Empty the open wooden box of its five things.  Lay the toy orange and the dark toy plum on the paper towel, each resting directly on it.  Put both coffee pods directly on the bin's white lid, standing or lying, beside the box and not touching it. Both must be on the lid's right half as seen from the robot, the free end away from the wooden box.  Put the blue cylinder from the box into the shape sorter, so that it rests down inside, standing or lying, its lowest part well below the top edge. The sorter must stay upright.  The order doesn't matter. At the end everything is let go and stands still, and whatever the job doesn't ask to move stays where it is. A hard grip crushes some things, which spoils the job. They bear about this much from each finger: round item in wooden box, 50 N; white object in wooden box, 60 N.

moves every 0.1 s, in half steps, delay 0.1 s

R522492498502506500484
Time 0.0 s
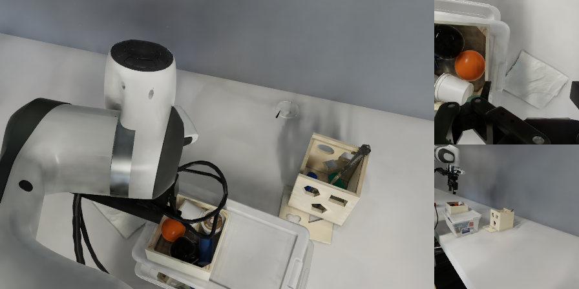C556 R461660322479598497405480526087e485575206

R544486493504512500484
R584478489510522502487
R614470482514530502500
R634474476516536502500
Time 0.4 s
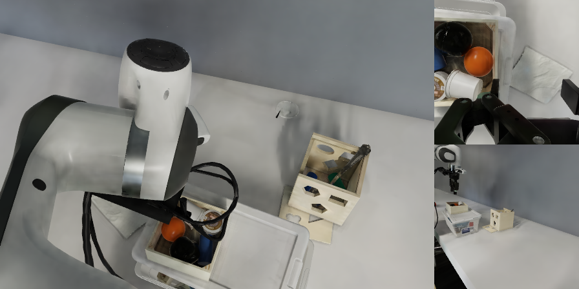C556 R472657322478597502409478535072e485576202

R640482472518536500500
R610512478518532500500
R576540485516526498500
R540540491510514498500
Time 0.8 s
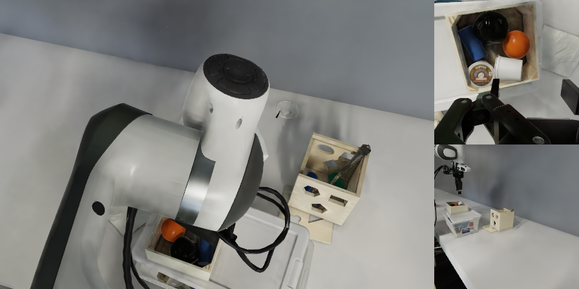C556 R489658320478597512416475547072e485577196

R516528494506508498500
R506510496506504498500
R504500500506504498500
R504498498506502500500
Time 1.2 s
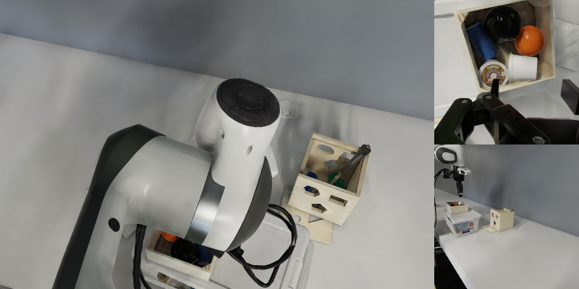C556 R490661320479597513416475548072e484577194

R504498498
hold
hold
hold
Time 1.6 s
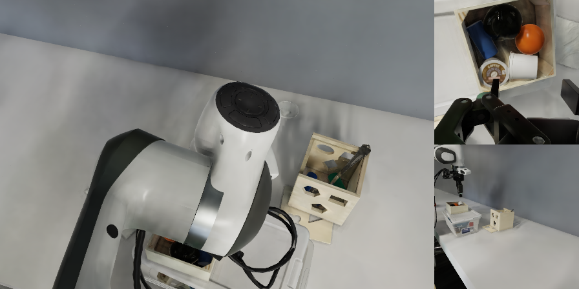C556 R490660319479597515416475549072e484578193

hold
hold
hold
hold
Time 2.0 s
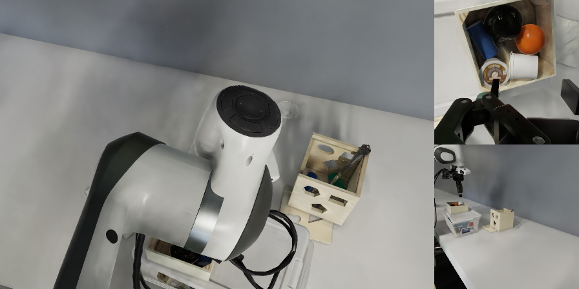C556 R490660319479597515417474549072e484578192

hold
R494520508498500498491
R490540512498500498491
R486558514498500498493
R482564514
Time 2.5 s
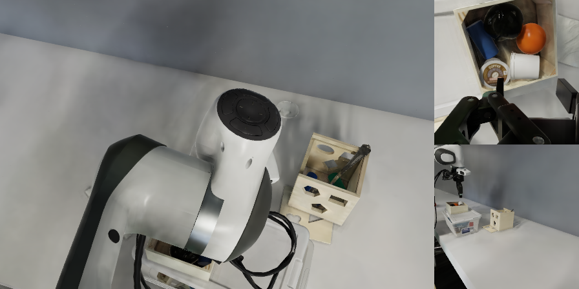C556 R490665320480597516417474550063e484577194

R480560514
R482540510
R482530510
R482524510
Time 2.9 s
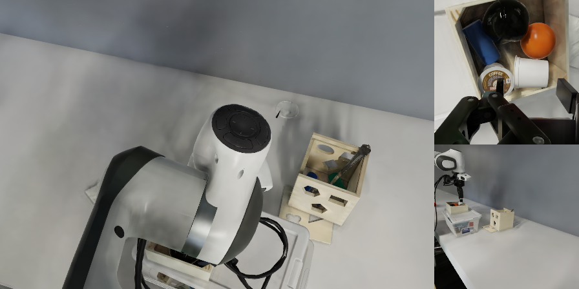C556 R489672321480597515417475550063e484577197

R482524508
R482522508
R482522508
R482522508
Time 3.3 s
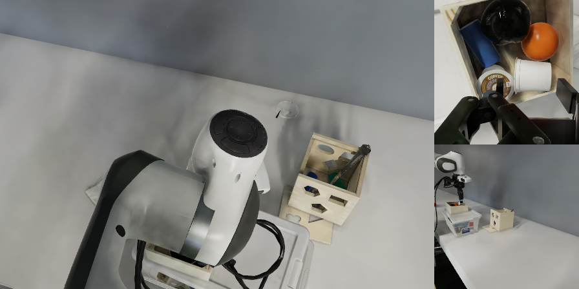C556 R489674321480597515417475551063e485577198

R482522508
R482522508
R484516506
R486512506
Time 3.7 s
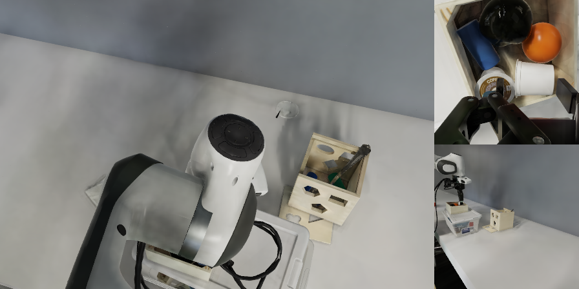C556 R488677322480597515417475551063e485576199

R486506506
R486504506
R486504504
R486504504
R488504504
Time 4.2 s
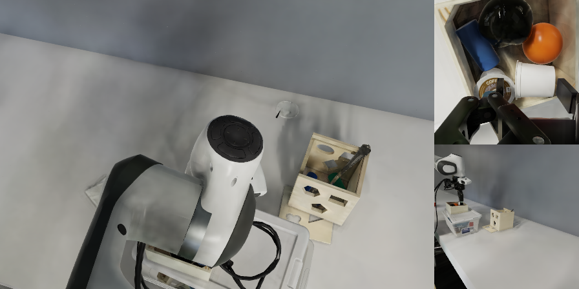C556 R487677322480597515417475550063e485576200

R492502504
R496502504498500500460
R498500502498500500460
R500498504498500500460
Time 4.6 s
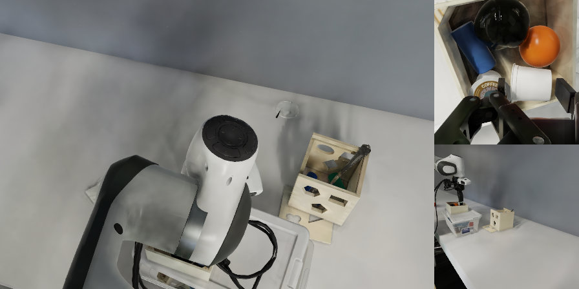C556 R486678322480597514417475549051e485576200

R500496504500500500460
R500496504500500500460
R500496502500500500460
R500496502500500500460
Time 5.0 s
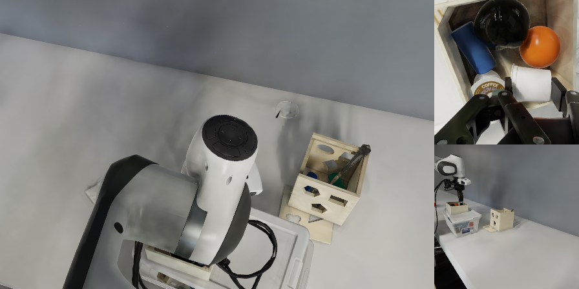C556 R486678322480597514417475549046e485576200

hold
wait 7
R500484494
R498468488
R498434476494502492490
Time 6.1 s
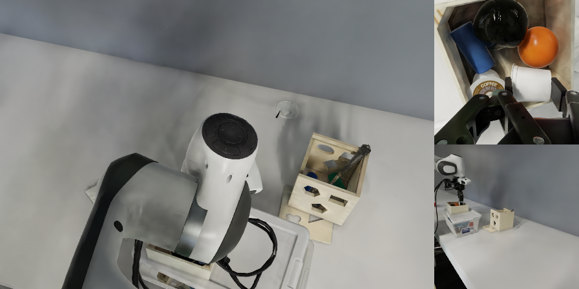C556 R486676323480597514416475549046e485576199

R499406462492502486490
R523388442488504476490
R545382423484504470490
R581412407481506464490
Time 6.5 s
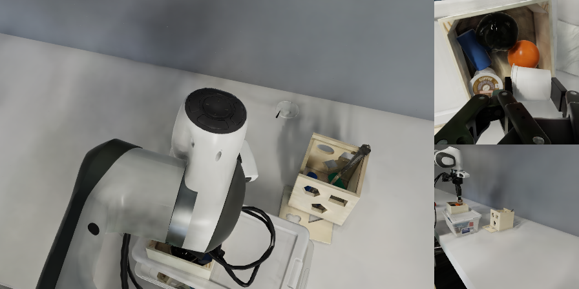C556 R487660316488599508414486549046e483578193

R607442400481508464490
R621490402479508462490
R627524404479508462490
R619562412479506464490
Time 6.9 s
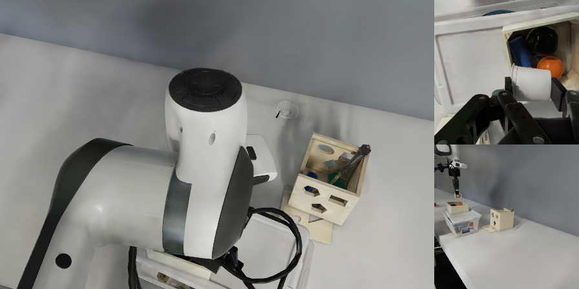C556 R503657304505600499414505551046e479580188

R611586416479504464490
R591606431479504464490
R577616447483502464490
R552606467490502470490
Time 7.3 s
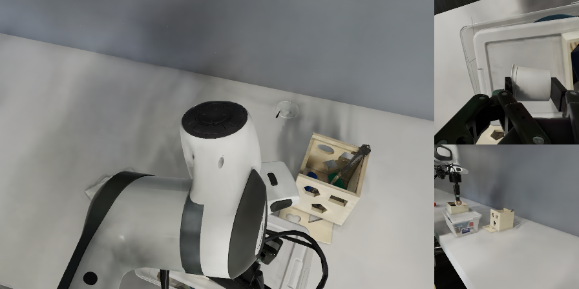C556 R515671295520597488417524550046e477580189

R534592482494502476490
R524572490498502484490
R520556494500502488490
R518536496502502492490
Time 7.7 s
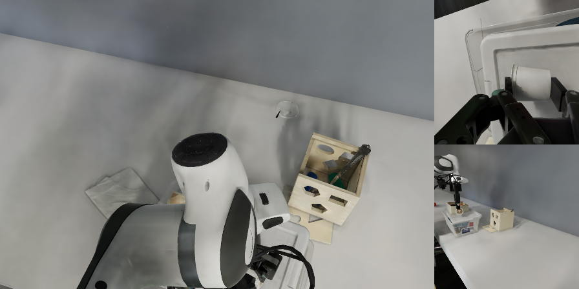C556 R517681293525596484418530549046e477579192

R518522496502502492490
R518512498504502492490
R518508498504502492490
R518506496504502492490
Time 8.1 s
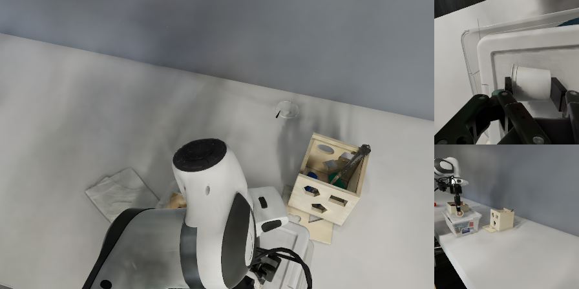C556 R517683294525595484418530549046e477578194

R518506496504502492490
R514506494502502494490
R508504494
R504500496
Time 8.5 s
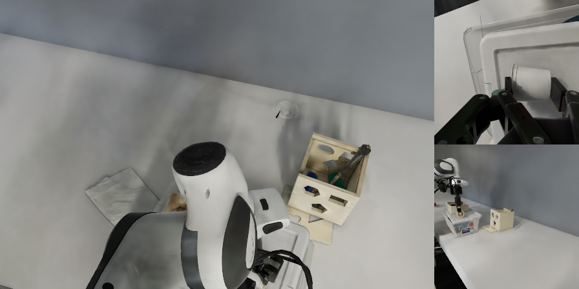C556 R519684293528595485419532550046e476578194

hold
R500496498
hold
hold
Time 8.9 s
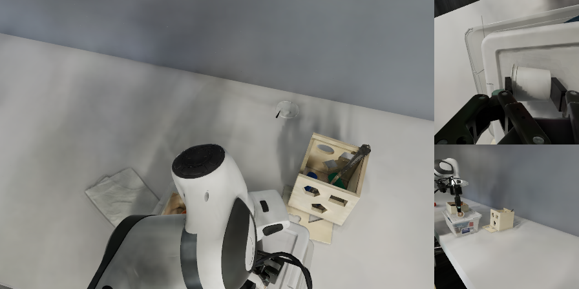C556 R519684293528595485420532550046e476579193

hold
hold
hold
hold
R498500502500500500514
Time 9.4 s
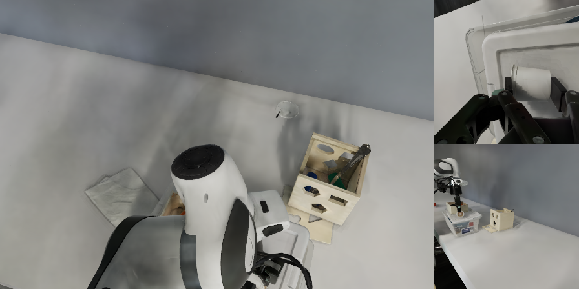C556 R519684293528595485420532550046e476579193

R498498502500500500511
R496486502500500500511
R496472502500500500505
R484438508502502504500
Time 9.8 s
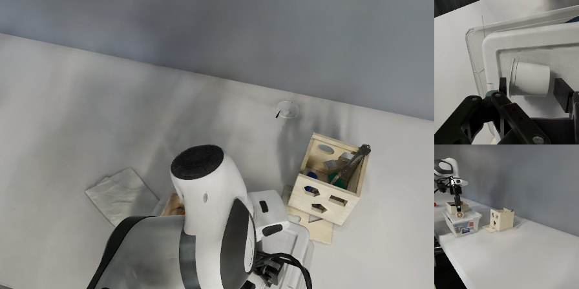C556 R519682293529595486420532551057e475579191

R470408512504504508500
R436392521506506516500
R402390527508508524500
R372408536510508528500
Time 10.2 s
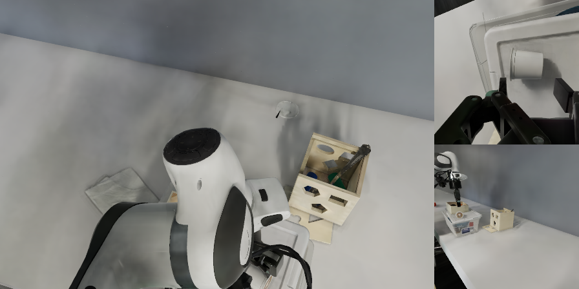C556 R512669297524597491420525555057e475580188

R355426540510510528500
R347464540508512528519
R345492540506512528519
R380532530504510526516
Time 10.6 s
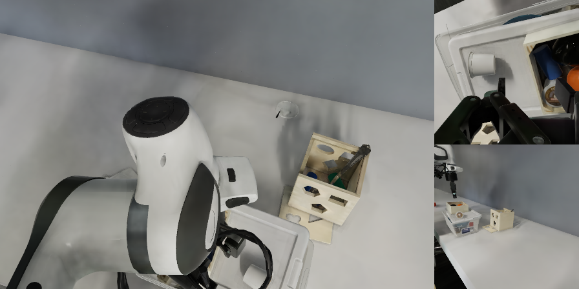C556 R492663303513599498421512560072e475581186

R416560523504508524507
R452554519502506518500
R472540510500504514500
R478520508500504510500
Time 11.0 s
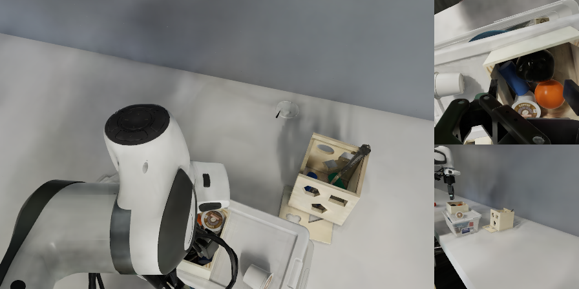C556 R486670305508600499422507562076e476580188

R478506506500502508500
R478502506500502508500
R478502506500502508500
R482502506500500508500
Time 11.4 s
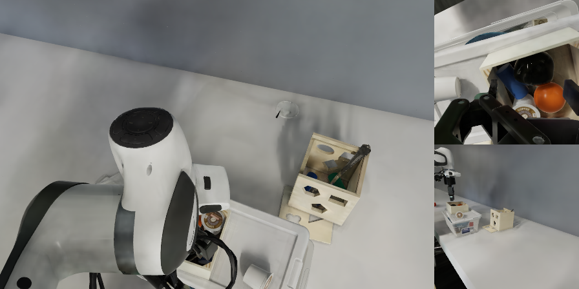C556 R485670305506600499422505563076e476580188

R488502504
R496500504
hold
hold
